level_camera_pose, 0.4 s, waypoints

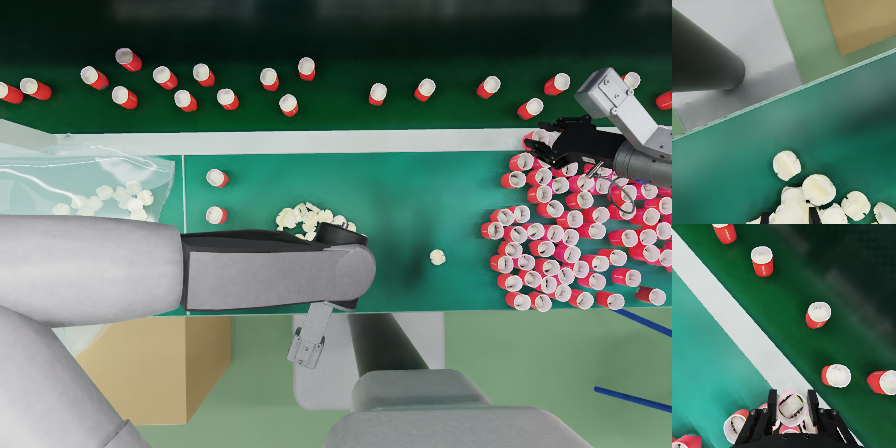R 345 649 145, -41 84 36, 67 0 74, 29. L 6 705 -54, -1 100 -1, -94 0 33, 38. Camera 731, 1 100 0, 100 -1 0
R586662286459584536567500574029 L501676237499600499406500533038

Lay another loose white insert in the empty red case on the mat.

R586662287459584537567500574018 L501677237499600499406500533038
